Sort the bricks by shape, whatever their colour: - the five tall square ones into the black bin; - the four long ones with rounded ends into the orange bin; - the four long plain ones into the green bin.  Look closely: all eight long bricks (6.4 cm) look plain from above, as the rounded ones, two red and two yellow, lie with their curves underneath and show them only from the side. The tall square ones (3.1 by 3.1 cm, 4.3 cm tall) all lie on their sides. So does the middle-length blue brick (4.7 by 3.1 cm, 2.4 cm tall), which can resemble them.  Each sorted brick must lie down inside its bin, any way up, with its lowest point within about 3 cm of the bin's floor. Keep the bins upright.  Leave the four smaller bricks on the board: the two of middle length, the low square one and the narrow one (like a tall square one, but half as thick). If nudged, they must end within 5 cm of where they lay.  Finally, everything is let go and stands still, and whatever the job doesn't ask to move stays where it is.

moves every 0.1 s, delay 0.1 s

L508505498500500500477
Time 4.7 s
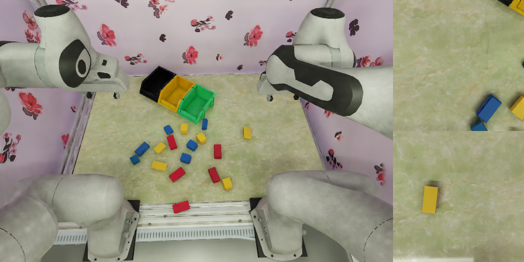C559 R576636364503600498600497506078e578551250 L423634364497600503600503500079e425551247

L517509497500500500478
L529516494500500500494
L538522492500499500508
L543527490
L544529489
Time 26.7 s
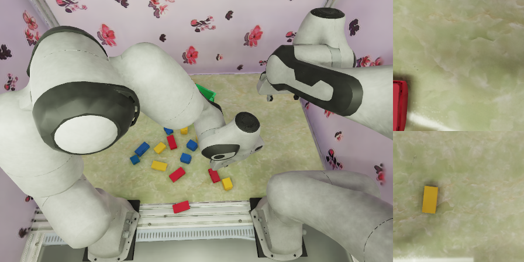C559 R576636364503600498600497506078e578551250 L539687327502600501591498541057e459555304

L493506479500503503500
L493508483499503503500
L493510488499502503500
L493512491499502502500
L493513493
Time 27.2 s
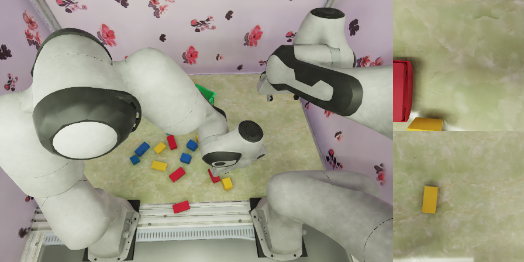C559 R576636364503600498600497506078e578551250 L539689321501600501593499538057e460556303

L494514493
L495514494499502502500
L495512495
L496508496
L497505498
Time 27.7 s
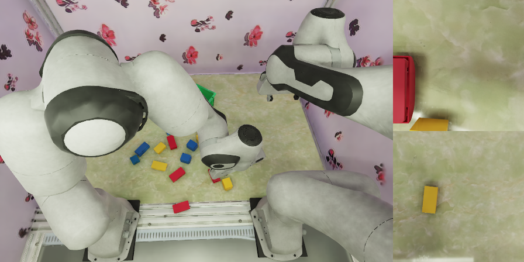C559 R576636364503600498600497506078e578551250 L539692320499600500593500536057e462557305

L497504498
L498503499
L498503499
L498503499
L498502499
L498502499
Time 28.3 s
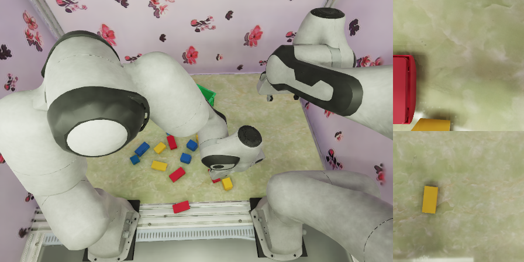C559 R576636364503600498600497506078e578551250 L538693319499600500593501536057e462557305

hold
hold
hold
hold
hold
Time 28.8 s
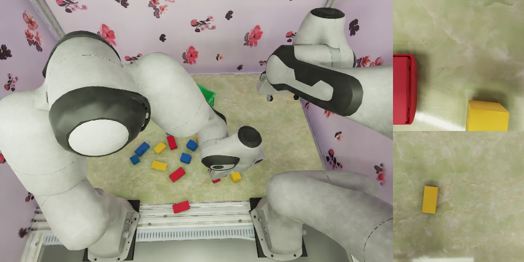C559 R576636364503600498600497506078e578551250 L538694319499600500593501536057e462558305

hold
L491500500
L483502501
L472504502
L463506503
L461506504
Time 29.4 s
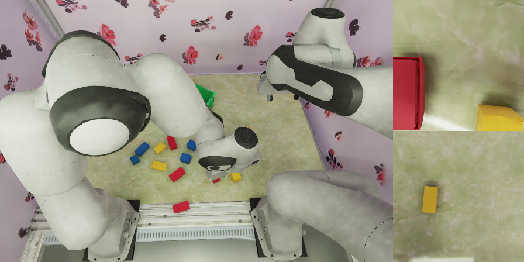C559 R576636364503600498600497506078e578551250 L535696319498600500593502536057e462558305

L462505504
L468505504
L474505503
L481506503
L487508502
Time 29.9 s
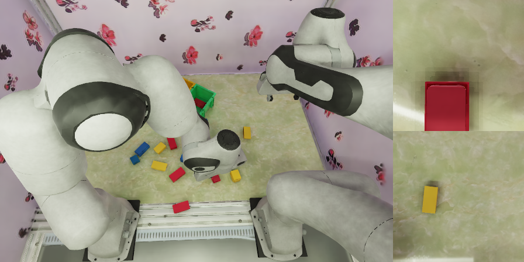C559 R576636364503600498600497506078e578551250 L523702320498600500594502535057e462558307

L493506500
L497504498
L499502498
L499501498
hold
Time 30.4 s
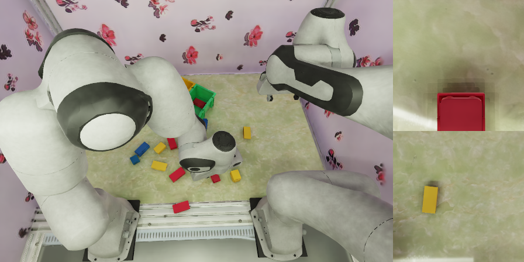C559 R576636364503600498600497506078e578551250 L521703320498600500594501535057e462558307

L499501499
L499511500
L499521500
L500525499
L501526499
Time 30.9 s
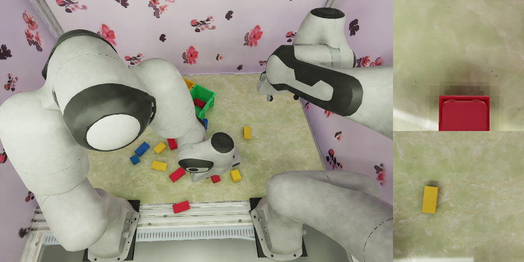C559 R576636364503600498600497506078e578551250 L521705320499600501593501536057e464559307

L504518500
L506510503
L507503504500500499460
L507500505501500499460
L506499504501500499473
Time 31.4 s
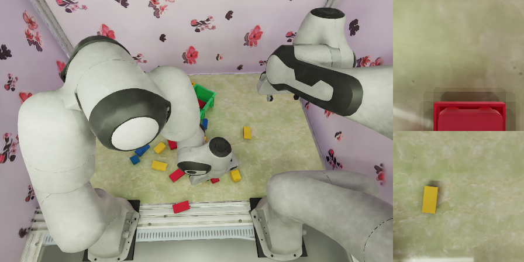C559 R576636364503600498600497506078e578551250 L520711319499600500593501536035e468563309

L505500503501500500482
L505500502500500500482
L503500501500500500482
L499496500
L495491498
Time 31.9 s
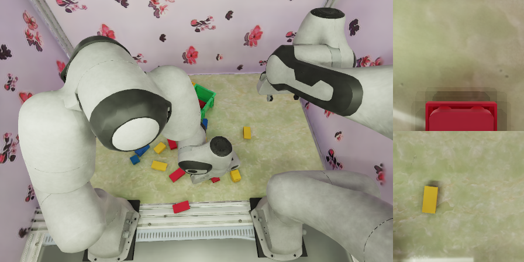C559 R576636364503600498600497506078e578551250 L521711320500600501593500536031e468563309

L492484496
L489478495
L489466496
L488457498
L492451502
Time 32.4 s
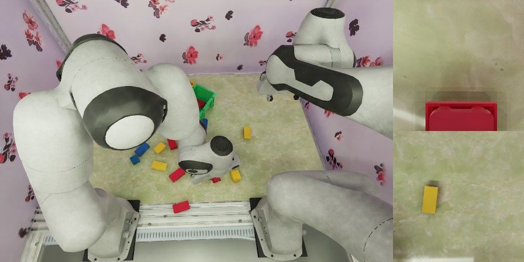C559 R576636364503600498600497506078e578551250 L522707319500600500593500536031e465560308

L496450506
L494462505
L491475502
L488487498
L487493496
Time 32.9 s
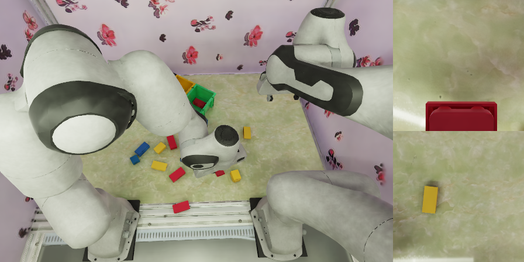C559 R576636364503600498600497506078e578551250 L524695322501600502593499536031e457554304

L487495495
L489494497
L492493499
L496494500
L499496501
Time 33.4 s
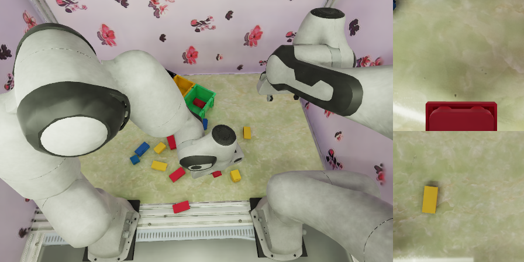C559 R576636364503600498600497506078e578551250 L521695321499600500593501536031e455553303

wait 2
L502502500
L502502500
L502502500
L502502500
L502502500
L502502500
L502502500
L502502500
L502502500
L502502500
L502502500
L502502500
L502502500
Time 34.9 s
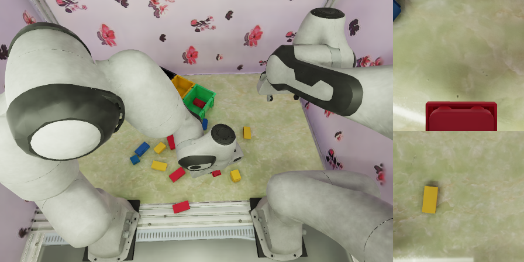C559 R576636364503600498600497506078e578551250 L520694321499600500593501536031e454552302

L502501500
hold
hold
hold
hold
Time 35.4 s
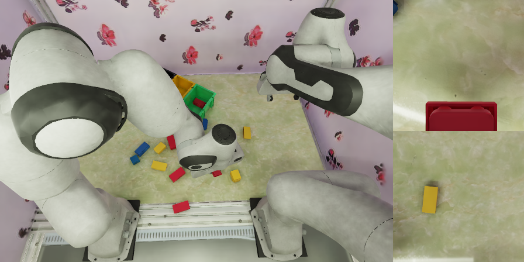C559 R576636364503600498600497506078e578551250 L521694321499600500593501536031e455553302

hold
L496499509
L492497519501498500490
L487496532501496500490
L483494542502495499490
L481493547502494499490
L480492548502493499490
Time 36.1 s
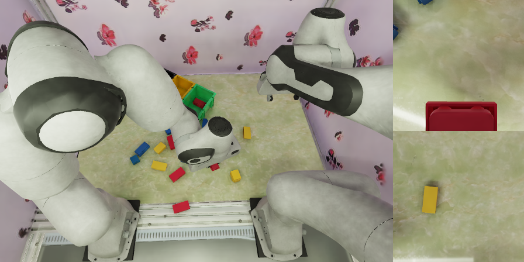C559 R576636364503600498600497506078e578551250 L518694329500600500592500539031e453553304

L481491547502493499490
L481490546503493499490
L481490545503493499490
L481490544503493499490
L481490544503492499490
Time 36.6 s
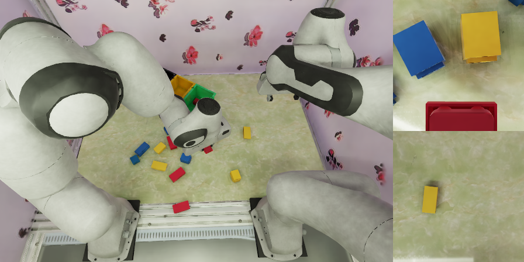C559 R576636364503600498600497506078e578551250 L512692347502600502588498547031e450553308

L481490545502492499490
L481491545502492499490
L481492546502492499490
L481493546502492499490
L482494545502492499490
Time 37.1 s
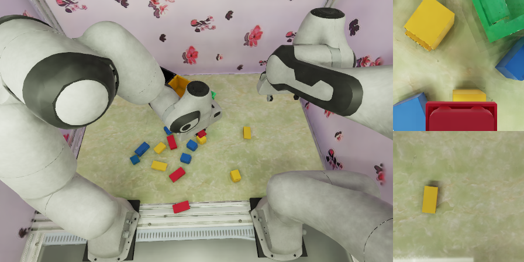C559 R576636364503600498600497506078e578551250 L505688365503600505582494556031e446553311

L483495545502492499490
L483496546501492499490
L483497546501492499490
L483497547501492499490
L483497547501492499490
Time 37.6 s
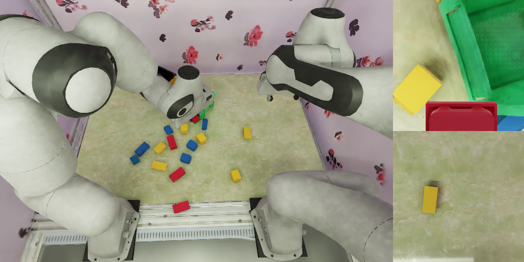C559 R576636364503600498600497506078e578551250 L499686380504600508577492564031e444554315

L484497547501492498490
L484496547502492498490
L483496547502492498490
L483496547501492499490
L483496548501492499490
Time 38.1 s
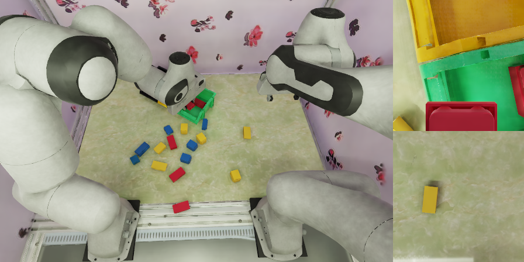C559 R576636364503600498600497506078e578551250 L493685397506599510569489571031e443557321

L483497549501492499490
L484497549502493498490
L483499549502493498490
L483500548501493498490
L484504548501493499490
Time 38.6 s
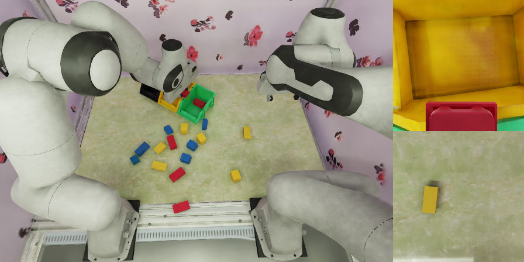C559 R576636364503600498600497506078e578551250 L487684413508599512562486578031e441561328

L485508548501494499490
L488514541501494499490
L491519535501495499490
L495526526501496499490
L498529520501497499490
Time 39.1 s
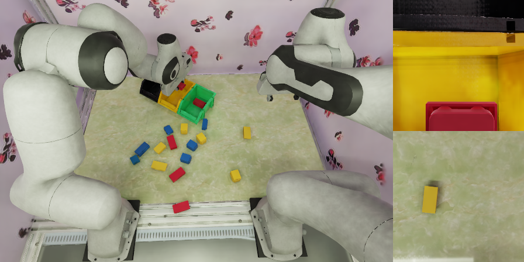C559 R576636364503600498600497506078e578551250 L482689427508599512555485582031e441568336

L500521515502497500490
L500519513503498500490
L500515512503498500490
L501513511503499500490
L501511510503499500490
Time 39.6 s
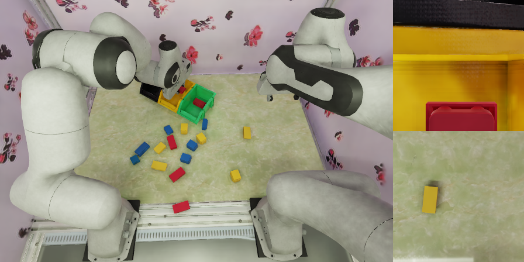C559 R576636364503600498600497506078e578551250 L482699430509599511554486583031e442575342

L501509510504499500490
L501507509504499501490
L501506509503499501490
L500504509503499501490
L500504509503499501490
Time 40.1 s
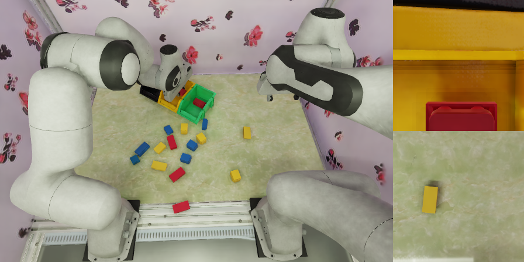C559 R576636364503600498600497506078e578551250 L482703431509599511554486583031e443579344

L500504509504499501490
L500502509504499501490
L500500508504499501490
L500497508503499501490
L499496507503499501490
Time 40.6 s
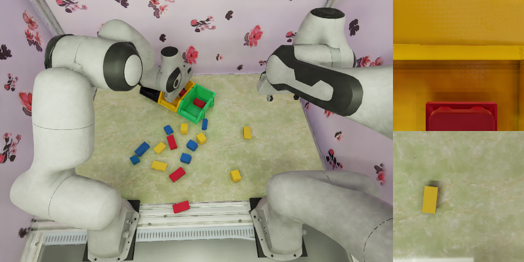C559 R576636364503600498600497506078e578551250 L483706431509599511554486583031e444580345

L499496507503499501490
L499496506503499501490
L499497505503499500514
L500498503502499500508
L500499501501499500507
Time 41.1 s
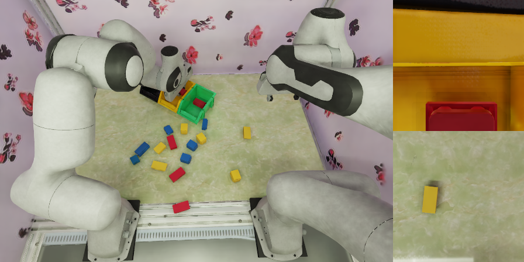C559 R576636364503600498600497506078e578551250 L482705433509599514554484583036e444581345

hold
hold
hold
hold
hold
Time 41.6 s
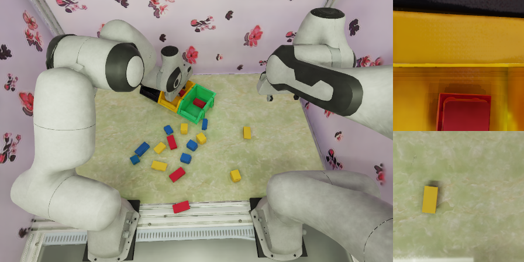C559 R576636364503600498600497506078e578551250 L483705433509599514553483583038e445580345

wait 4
L498490498
L497481497
L496468494
L494456490499502501500
L492457483498503501500
L491462477497504502500
L492469466497507502500
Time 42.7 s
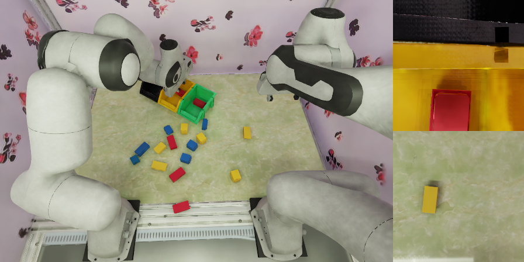C559 R576636364503600498600497506078e578551250 L483696434509598516553482583038e444575341

L492475457496509503500
L494481448496511503506
L495484443496513504506
L495486441497514504505
L495487441497514504500
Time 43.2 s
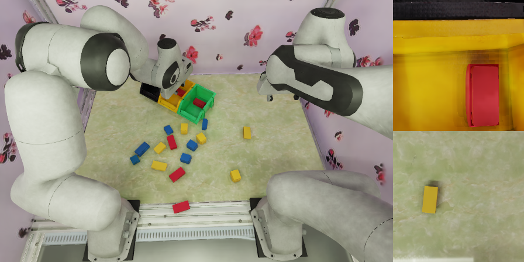C559 R576636364503600498600497506078e578551250 L482690421507599512561486578041e442567334

L495487442498515504500
L494487443499515504500
L494488443499515504500
L494488443499516504500
L494488443499516504500
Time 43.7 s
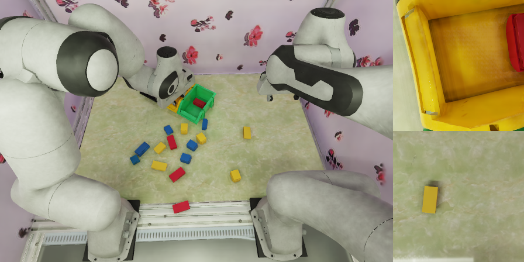C559 R576636364503600498600497506078e578551250 L481688403506600508571491569041e441559324

L494488444499516504500
L494488445499516504500
L494488445499516504500
L493488445499516504500
L493488445499515504500
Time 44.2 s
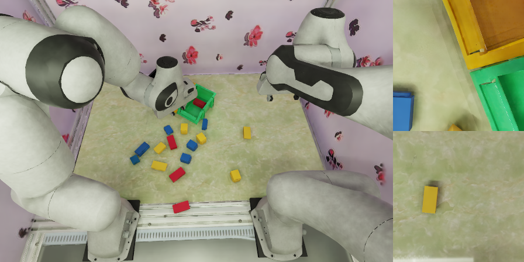C559 R576636364503600498600497506078e578551250 L482686385504600504582495557041e439553315

L493489445499515503500
L493489447499514503500
L493490459500511502500
L493493463499509502500
L494497467499508501500
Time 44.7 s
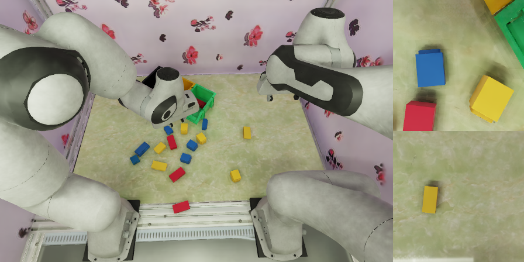C559 R576636364503600498600497506078e578551250 L481684369501600502589499545041e438549305

L495499470499507501500
L495502474499506500500
L496504478500506500500
L496503483500505500500
L496504486500505500500
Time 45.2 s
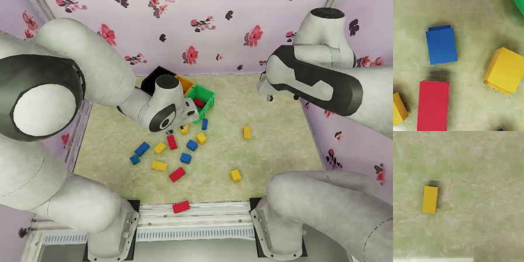C559 R576636364503600498600497506078e578551250 L481686362500600501592500540041e438548301

L496505489500505501500
L497507490499505501500
L497509491499505501500
L498510492499505501500
L498510494500505501500
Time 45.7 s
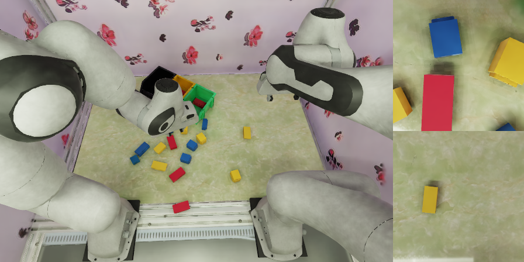C559 R576636364503600498600497506078e578551250 L480687360500600500592500539041e438548301

L498508494500505501500
L498507495500504501500
L498506495499504501500
L498505496500504501500
L498505496500504501500
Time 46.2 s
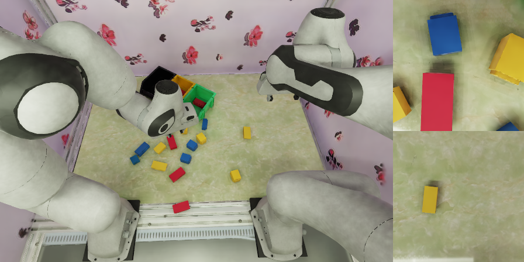C559 R576636364503600498600497506078e578551250 L480688359500600501593500537041e438548302

L498504496
L498503498
L499501499
hold
hold
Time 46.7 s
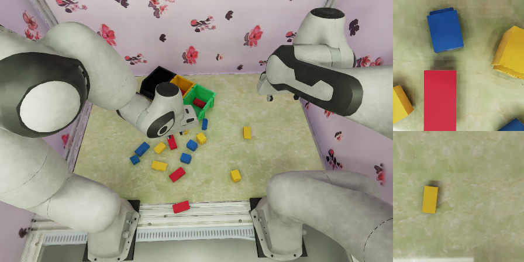C559 R576636364503600498600497506078e578551250 L480690358499600500594501535041e438548303

hold
L495504505
L490509509
L485517514
L481524518
L482530519
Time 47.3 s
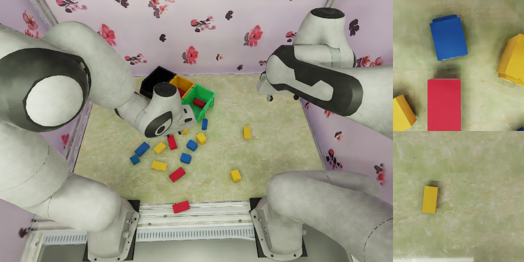C559 R576636364503600498600497506078e578551250 L477692360499600501594500534041e438549306

L485533519
L491533517
L495532514
L500523511
L503514508
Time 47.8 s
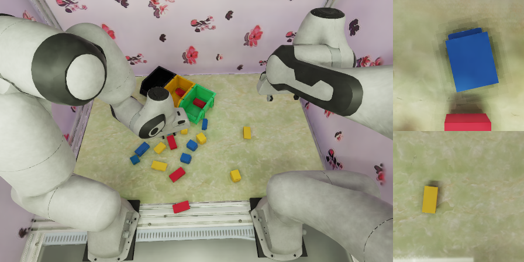C559 R576636364503600498600497506078e578551250 L471702364500600500594500533041e439555318

L504506507
L504501507
L503499507
L502499506
L501499505
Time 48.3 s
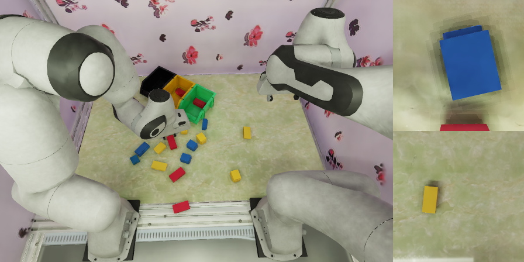C559 R576636364503600498600497506078e578551250 L472705365500600500594500533041e441557321

L501500503
L500507501
L499514500
L499518499
L500519500
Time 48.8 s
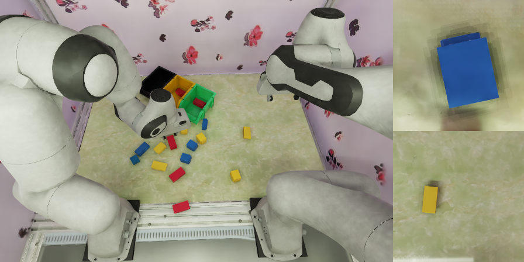C559 R576636364503600498600497506078e578551250 L472707366498600501594501534041e443558322

L501514500
L502509501
L502504501
L502500501
L501499501500500499471
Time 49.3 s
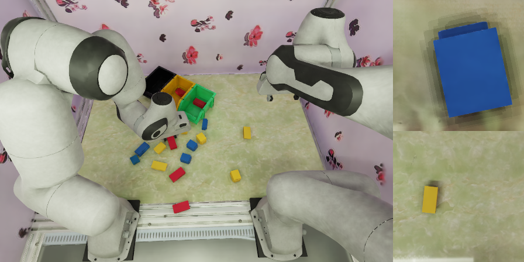C559 R576636364503600498600497506078e578551250 L472710366498600500594502534041e445561325

L501499501500500499471
L500499500500500499482
L500500500500500499482
L500500500500500499482
L498495497
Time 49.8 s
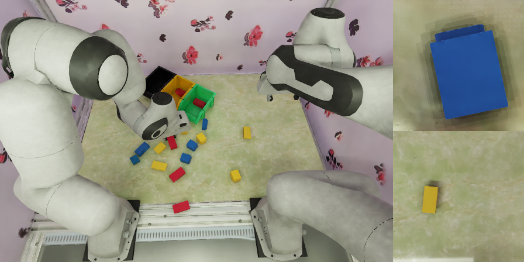C559 R576636364503600498600497506078e578551250 L472710366499600500594501535031e444561325

L497491494
L496484491
L494477488
L494466489
L493457491
